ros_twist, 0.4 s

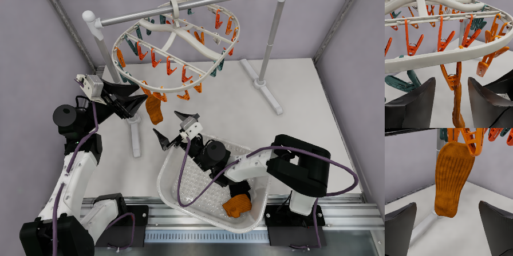R 254 121 246, 68 67 30, 69 -72 5, 82. L 304 199 345, 62 -76 19, -78 -63 2, 43. Camera -113 10 856, 49 4 -87, 0 -100 -4

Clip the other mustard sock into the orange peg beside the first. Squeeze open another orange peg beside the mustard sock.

right_twist: {linear: {x: -0.071, y: -0.088, z: -0.028}, angular: {x: -0.39, y: 0.34, z: 0.48}}
right_gripper: {position: 0.082}
left_twist: {linear: {x: -0.068, y: -0.013, z: -0.013}, angular: {x: 0.01, y: 0.01, z: 0.47}}
left_gripper: {position: 0.044}
